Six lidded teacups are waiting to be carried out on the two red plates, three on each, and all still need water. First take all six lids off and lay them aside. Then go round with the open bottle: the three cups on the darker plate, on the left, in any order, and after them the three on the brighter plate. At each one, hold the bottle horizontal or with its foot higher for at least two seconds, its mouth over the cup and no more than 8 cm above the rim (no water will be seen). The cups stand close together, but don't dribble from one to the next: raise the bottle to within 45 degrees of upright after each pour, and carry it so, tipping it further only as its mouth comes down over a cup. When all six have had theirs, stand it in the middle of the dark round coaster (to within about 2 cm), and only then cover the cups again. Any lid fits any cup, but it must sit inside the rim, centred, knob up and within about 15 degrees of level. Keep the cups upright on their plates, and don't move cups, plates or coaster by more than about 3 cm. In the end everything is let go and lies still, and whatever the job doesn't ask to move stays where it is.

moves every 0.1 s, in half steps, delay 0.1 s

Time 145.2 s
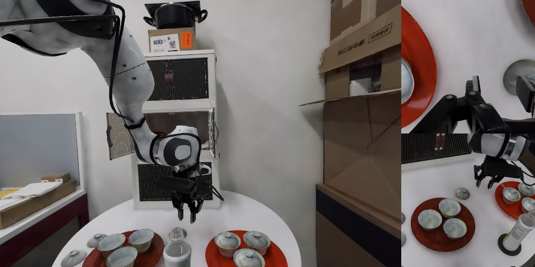C504 R484592405499600500411499545045e437451331

R452500552498492499500
R458518554498492499500
R460536562497492500500
R469556550
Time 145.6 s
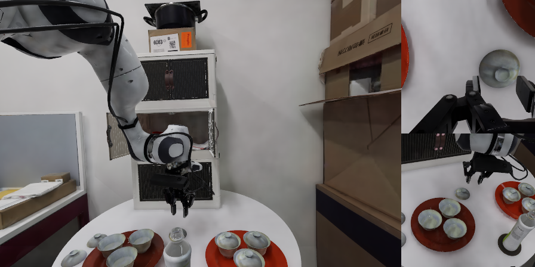C504 R476592415500600501407499538045e434452334

R479564534
R491564518
R497554513
R499542512
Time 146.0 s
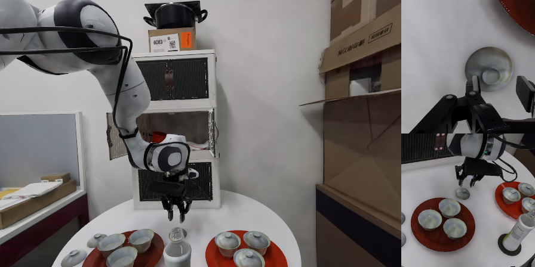C504 R472601419499600499406499535045e435459339

R499530512
R497522510
R497516508
R498514506
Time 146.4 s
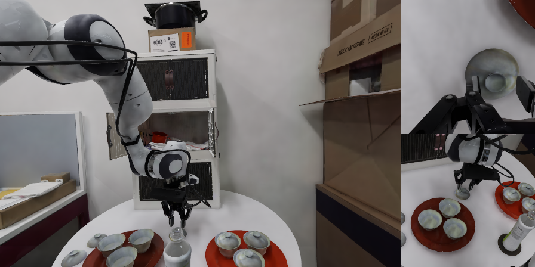C504 R473607420499600499406499535045e436463342

R496514505
R496514505
R496512505
R496506505
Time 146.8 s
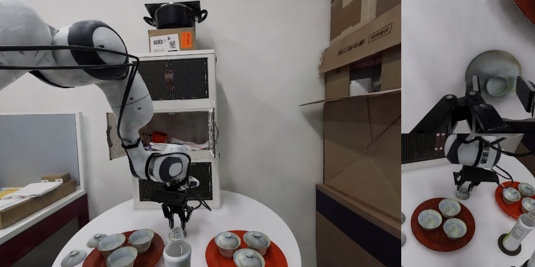C504 R473610420499600499406499535045e437465343

R496502505
R496496505
R495494504
R495494504
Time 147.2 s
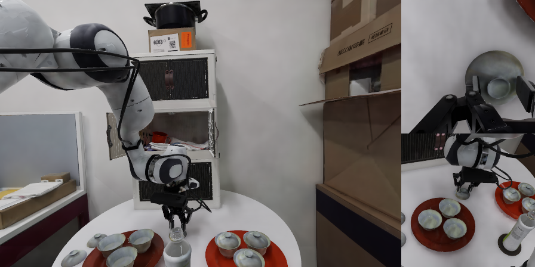C504 R473611420499600499406499535045e437466344

R496494502
R496496502
R496496499
R497496498
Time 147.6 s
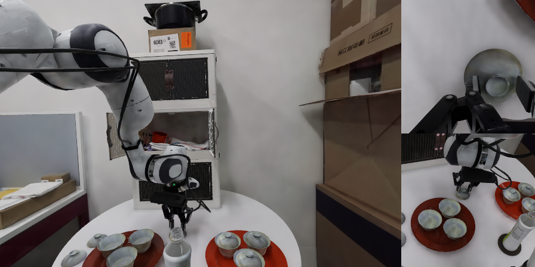C504 R472611421499600500407499536045e437466344

R498496496
R501496496
R502496494
R502496494
R502496494
